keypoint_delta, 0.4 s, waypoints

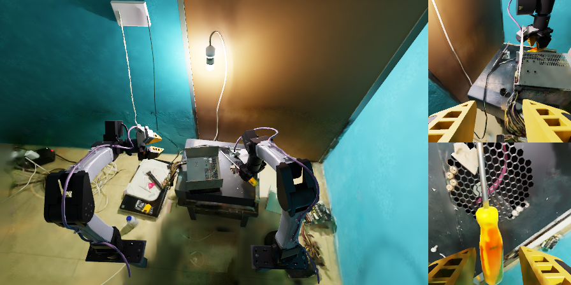R 183 931 450, 0 100 -1, 79 1 62, 43. L -202 786 510, 90 33 29, 28 5 -96, 45. Camera 961, 2 83 55, 100 -2 0

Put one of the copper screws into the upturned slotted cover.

R488475500520500522478500476 L459491487499501523482499526
